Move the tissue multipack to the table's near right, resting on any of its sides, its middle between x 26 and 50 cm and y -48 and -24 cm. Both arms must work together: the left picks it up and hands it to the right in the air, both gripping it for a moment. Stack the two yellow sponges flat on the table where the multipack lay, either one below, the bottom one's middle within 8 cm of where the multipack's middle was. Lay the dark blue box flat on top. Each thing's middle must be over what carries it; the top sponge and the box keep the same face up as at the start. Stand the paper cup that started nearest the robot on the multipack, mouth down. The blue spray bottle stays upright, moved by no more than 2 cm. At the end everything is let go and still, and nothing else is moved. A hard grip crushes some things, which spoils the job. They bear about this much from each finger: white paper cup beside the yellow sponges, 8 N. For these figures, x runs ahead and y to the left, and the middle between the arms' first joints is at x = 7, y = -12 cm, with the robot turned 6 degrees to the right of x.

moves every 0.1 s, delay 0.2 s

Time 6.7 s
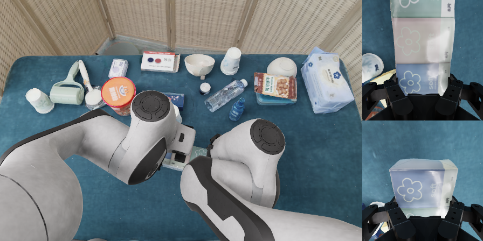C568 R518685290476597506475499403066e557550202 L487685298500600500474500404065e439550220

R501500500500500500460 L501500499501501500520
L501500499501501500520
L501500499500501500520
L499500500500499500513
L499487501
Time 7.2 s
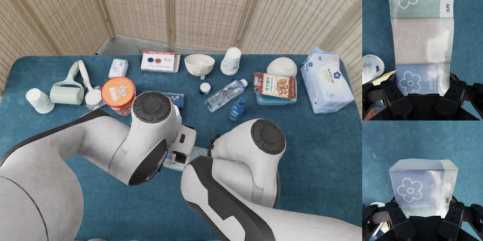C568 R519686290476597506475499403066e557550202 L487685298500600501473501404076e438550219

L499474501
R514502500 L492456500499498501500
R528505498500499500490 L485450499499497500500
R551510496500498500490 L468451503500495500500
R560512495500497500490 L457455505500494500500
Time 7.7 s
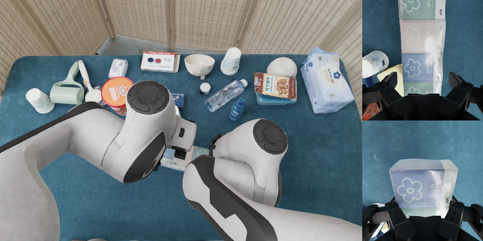C568 R522686290476597505476499403066e557550202 L486672298500600501475501403085e434550210

R565517495500497500490 L447469515499496501500
R562520496 L445479522499498500500
R557529496500497499490 L447499533499501500500
R554534497500497499490 L451510539500503500500
R534534499 L480524542500499501500
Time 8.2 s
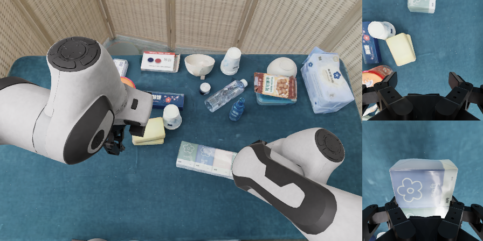C568 R553695287476597505480500402066e561550207 L461654305500600501482501402085e427553198

R517530502 L504529540500495501500
R501522502 L535536526500490501500
R500517501 L546538515500486500500
R500507501501499501519 L539539504500488500500
R500501501500499500519 L524538504500490500500
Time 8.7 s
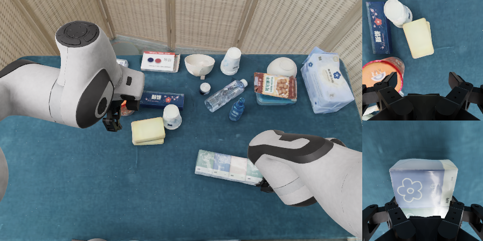C568 R566711286477597504481499402066e561553229 L460668322499600500492500400085e434550220

R500499500500500500519 L510532503500492500500
R500499499500500500513 L508528502500494500500
L506525501501495500500
L504526501501496500500
L502525500500497500500
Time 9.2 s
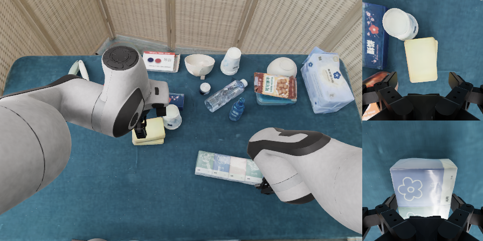C568 R566712287476597504482500402085e560554231 L471685323499600500508500400085e441551234

L501523501500498500500
L500512502
L500504501
hold
hold
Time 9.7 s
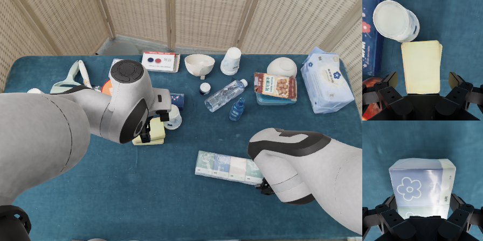C568 R566711286476597504482500402085e560554231 L472695323499600500512501401085e444554242

hold
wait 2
L499510500
L498518500500501500500
L499525501
L499525501
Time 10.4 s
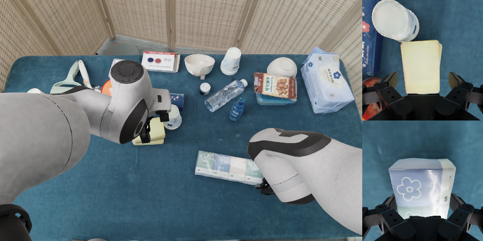C568 R566711286476597504482500402085e560554231 L471697323499600500512500401085e444554244

L500525501
L500525502
L500522503
L500519502
L500510502500501500460
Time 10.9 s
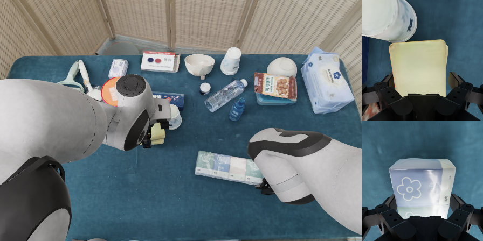C568 R566711286476597504482500402085e560554231 L471710322499600500511500401085e448559254

L500503502500501500460
L500498502500501500460
L499499500500500500460
L499499500500500500460
L500499500500500500460
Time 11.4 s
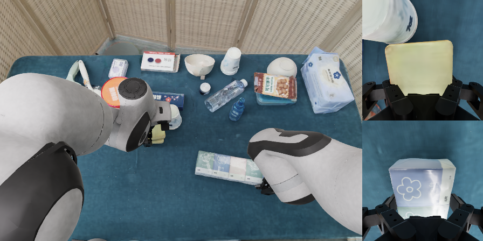C568 R566711286476597504482500402085e560554231 L471714323499600500510500401063e449561258

L500499500500500500460
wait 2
R503488499 L497490497
R506475499 L494481494
R504462501 L488472484500502500490
R501460502 L484473476500504500490
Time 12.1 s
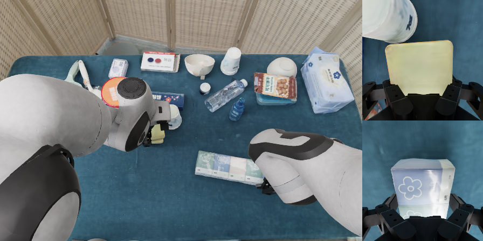C568 R567709286476597504482500402085e561553227 L470712322499600500511500401063e448560255

R482463515499500498500 L478479458500506500490
R465465525498500496500 L474483447500508500490
R451473533498500495500 L474500441501508499490
R452478534499501495500 L476513445501508499490
R453483533499501495500 L485527465501505499490
